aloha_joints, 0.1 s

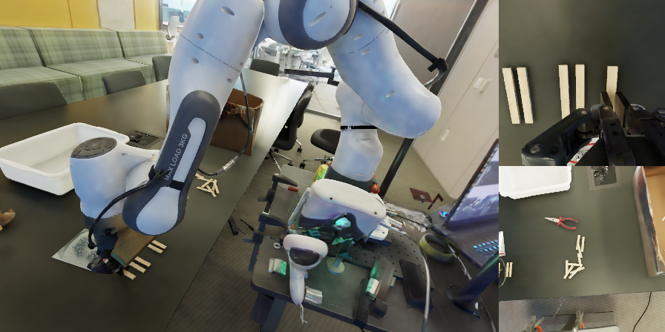R joints 45 50 -4 -109 -1 156 45, 444 397 33, 0 -3 -100, 2 100 -3, 9. Camera 89 662 599, 25 -82 -51, -91 -38 16
[0.791, 0.867, -0.061, -1.895, -0.013, 2.729, 0.785, 0.10]

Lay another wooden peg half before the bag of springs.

[0.771, 0.921, -0.040, -1.849, -0.009, 2.760, 0.759, 0.00]
